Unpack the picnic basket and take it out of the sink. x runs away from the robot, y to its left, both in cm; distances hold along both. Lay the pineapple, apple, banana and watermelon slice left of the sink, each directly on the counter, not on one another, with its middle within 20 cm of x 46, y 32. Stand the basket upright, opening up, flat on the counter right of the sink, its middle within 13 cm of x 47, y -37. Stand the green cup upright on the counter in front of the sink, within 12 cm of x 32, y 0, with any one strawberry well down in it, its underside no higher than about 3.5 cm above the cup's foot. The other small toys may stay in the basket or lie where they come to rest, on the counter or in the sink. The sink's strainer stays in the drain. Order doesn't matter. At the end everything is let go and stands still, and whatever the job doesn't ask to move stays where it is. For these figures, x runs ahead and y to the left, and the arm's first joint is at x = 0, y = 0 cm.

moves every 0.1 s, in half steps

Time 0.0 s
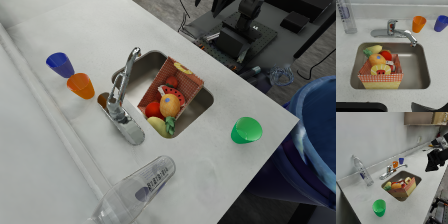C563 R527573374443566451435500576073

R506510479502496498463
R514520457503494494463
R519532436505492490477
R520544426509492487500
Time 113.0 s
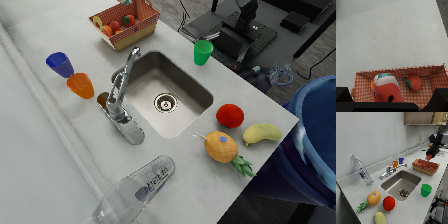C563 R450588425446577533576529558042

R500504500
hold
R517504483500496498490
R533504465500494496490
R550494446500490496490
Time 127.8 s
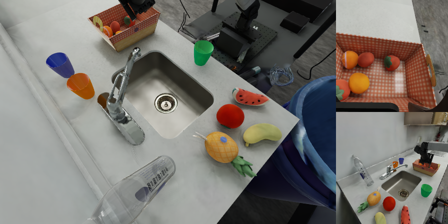C563 R468601413461566564575482564062

R489490515
R493490513
R495488510
R495490510
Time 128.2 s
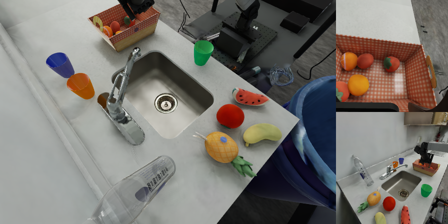C563 R467601414462566565575482563062

R495490510
R497490508
R499494506
hold
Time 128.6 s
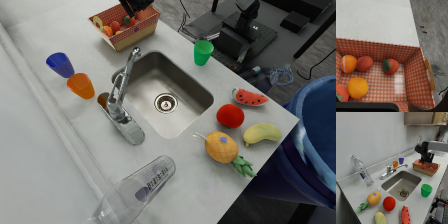C563 R467600415462565565576482563062

hold
hold
R493512513
R484524525
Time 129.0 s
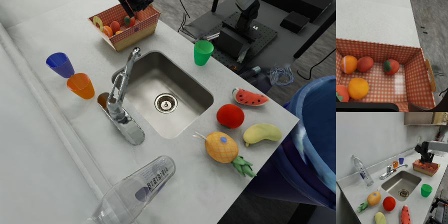C563 R465600415460565565576483563062

R479538538
R486550547501500494500
R488554545501498492500
R490556543501496490500
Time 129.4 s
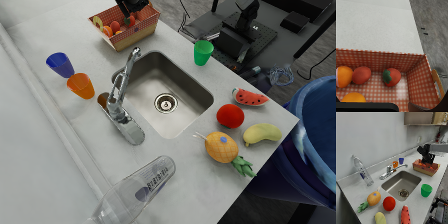C563 R460605423460564566577485562062

R487556539499496490500
R487562541499496490500
R487572541499496488500
R491574539499496488500
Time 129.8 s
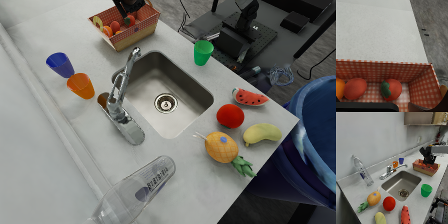C563 R455610431459563566577485562062

R498562524499496488500
R500554518499496488500
R497548512497496490500
R495546512497496492500
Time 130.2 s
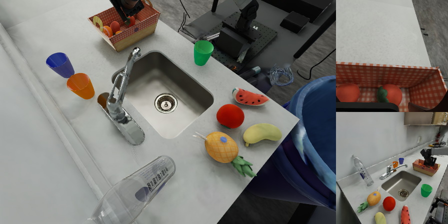C563 R454617435461564566577482562062

R495538512496496494500
R495530510496496496500
R499530506496496496500
R501534506497498494500
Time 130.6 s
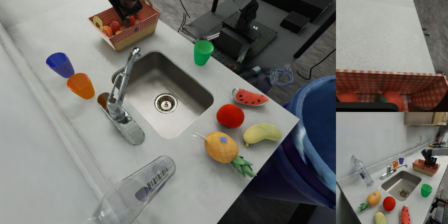C563 R451618438460564566576483562062

R503538506497498492500
R503540506497498494500
R500530504
R502522500
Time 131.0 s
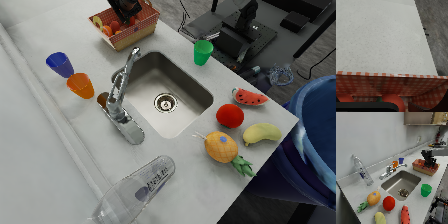C563 R451621439461564566576483562062

R508522497497498494500
R508522495497498494500
R508522495496498494500
R508522495496498496500
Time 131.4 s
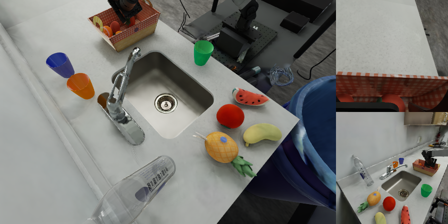C563 R451621439461564566576483563062

R508520497
R508516499
R502506500
hold
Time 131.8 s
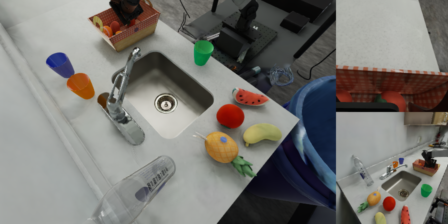C563 R452623439461566565575482563062

hold
hold
hold
hold
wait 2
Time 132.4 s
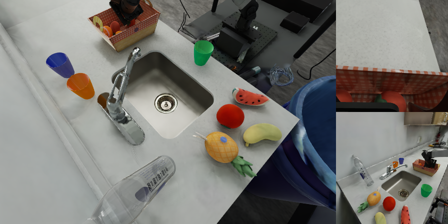C563 R452624439461566564575482563062

R500496500502500500460
R500496500500500500460
R500496500500500500460
R500496500500500500463
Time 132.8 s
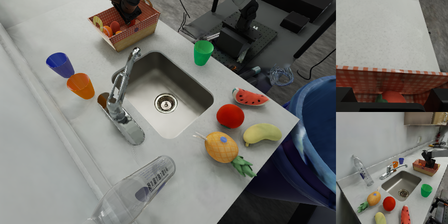C563 R452624439461566564575482563037

R500496500500500500463
R500496500500500500463
R503478494
R507458487
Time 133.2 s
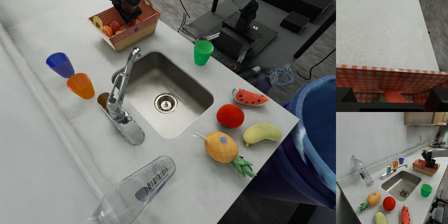C563 R453624439463567565575480563037

R506434481
R498410474499500510490
R492380473500500520490
R489358469498500526490
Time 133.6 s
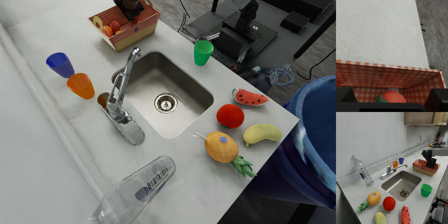C563 R457619439468568565573475563037

R491330465499500532490
R484350471497502534490
R486342473497502536490
R494362478499502530490
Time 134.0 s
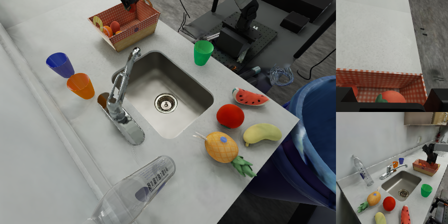C563 R456603436462566565575481563037

R498370478498502526490
R496394480498502524490
R492416483498502524490
R495438486500502518490
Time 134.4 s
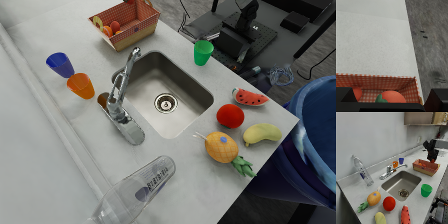C563 R456595435459564565576484563037

R497446486499502516490
R495446486499500516490
R495450486497500516490
R497452488497500514490
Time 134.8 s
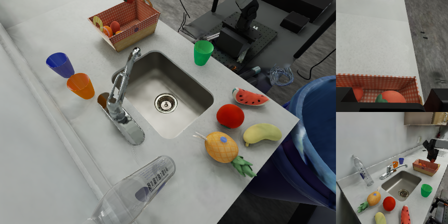C563 R456593434458563565576485563037

R497458492497500512490
R496472498499502508490
R498492500
R502508500
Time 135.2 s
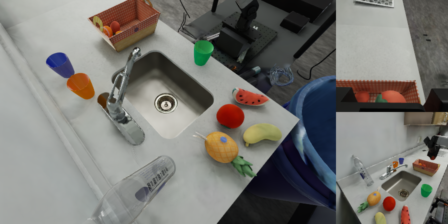C563 R455586433454561565578492563037

R504518500
R502516500
R502516500
R500516500
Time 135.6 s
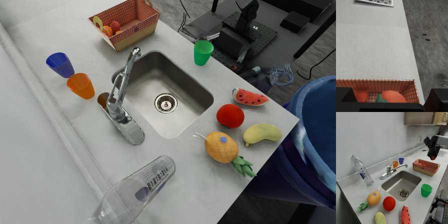C563 R456587434455561565578491562037

R498514500
R498514500
R498514498
R498514500
R500512500
R500512500
R500512500
R500510500
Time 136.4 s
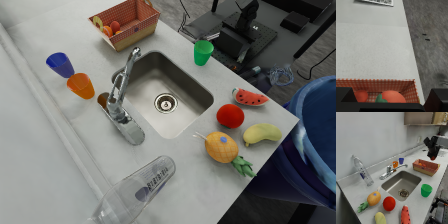C563 R456587434455561565577490562037

R500508500
R500506500
hold
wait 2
R521502486498494496490
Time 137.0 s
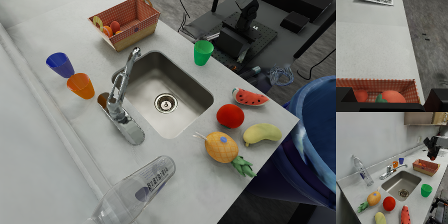C563 R456589433456562565577490562037

R542502472493488493490
R567492458491482487490
R572456448485478493490
R573434444482476500490
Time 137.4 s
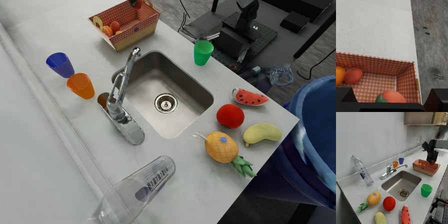C563 R466596428460569560571482568037

R551436462486484505490
R551450464486484501490
R561466461486482495490
R574472452485478489490
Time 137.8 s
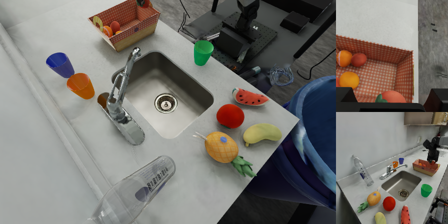C563 R475593421458574553565484575037

R559466459487480493490
R561462459486480495490
R569464460485480493490
R582468453483478489490
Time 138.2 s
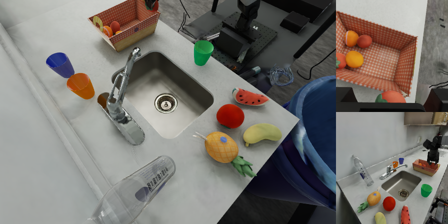C563 R484592414459580544556484581037

R563468461485480493490
R563468461485480493490
R571472460485480491490
R584474455485478487490
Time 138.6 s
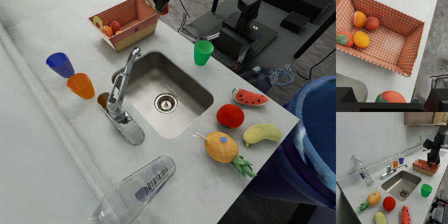C563 R495592408461585536547485587037

R563472463485482493490
R563472463485482493490
R571474460485480491490
R584476455483476487490
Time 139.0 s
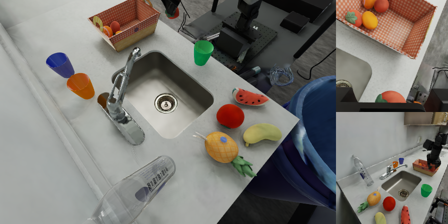C563 R505591401465589528538487592037

R565474462485480493490
R565474464485482493490
R571476462485482491490
R584478455483478487490
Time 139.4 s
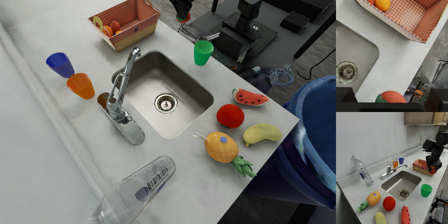C563 R515591394469593519528490595037

R565478464483484491490
R565480464483486491490
R571486462485486491490
R573488462485484491490
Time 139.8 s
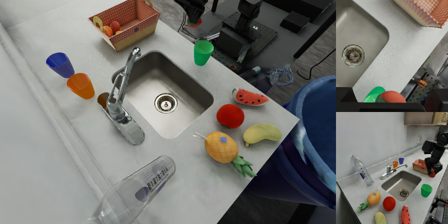C563 R524591387474596512518493598037

R565494462487488493490
R552498472488494497490
R542500476490498499490
R531496481490500501490
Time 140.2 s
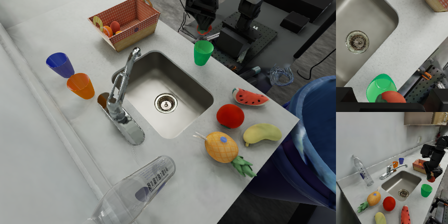C563 R532594382478597508512494599037

R521494484490502503490
R515494487490502505490
R515494489492502505490
R513492489493502507490
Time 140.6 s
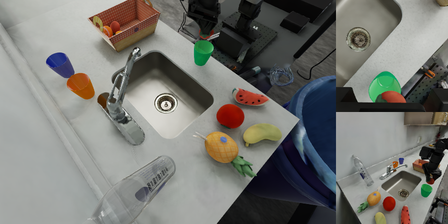C563 R534597380479597508512495599037

R513492489493502507490
R511492491493502507490
R509490493493502507490
R508486497493502507490
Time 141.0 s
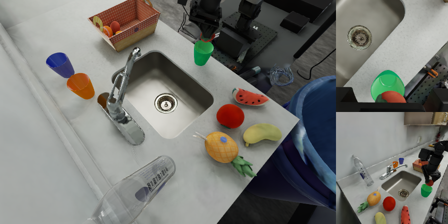C563 R536599379479597507512495599037

R506482499493502507490
R504480500493502507490
R502478498493502507490
R502480500493500507490
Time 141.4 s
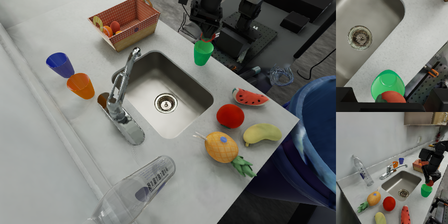C563 R536598379478597506513496599037

R502482500494500504490
R502490500
hold
hold
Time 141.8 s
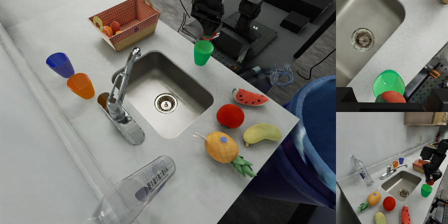C563 R536596379476597504513499599037

hold
R498518498
R496534498
R496548498
R498552502
